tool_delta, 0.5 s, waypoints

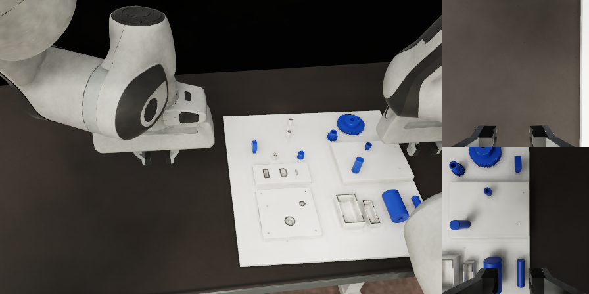R 389 579 528, 1 100 0, 100 -1 8, 26. L -100 579 497, 0 100 0, 100 0 8, 27. Camera 708, 2 74 67, 100 -2 0

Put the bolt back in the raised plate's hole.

done
